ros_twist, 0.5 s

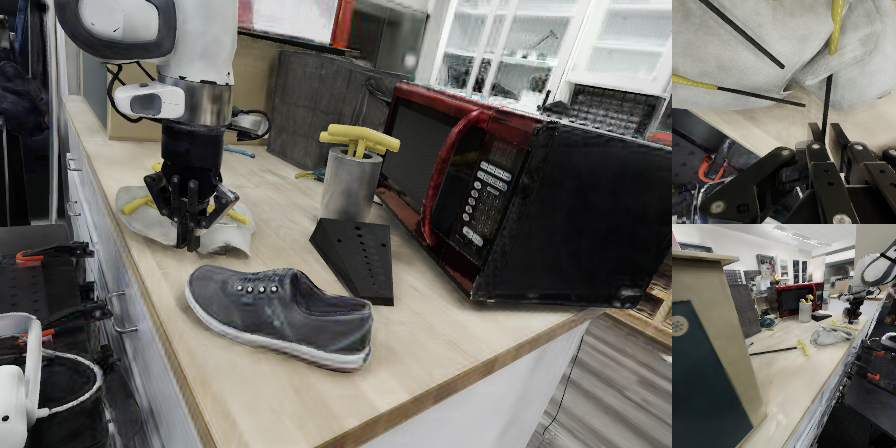R 317 -154 39, 0 0 -100, 60 -80 0, 13. Camera 144 -657 307, 61 70 -38, 79 -59 18

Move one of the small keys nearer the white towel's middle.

twist: {linear: {x: 0.001, y: 0.003, z: 0.040}, angular: {x: 0.00, y: 0.00, z: 0.04}}
gripper: {position: 0.000}
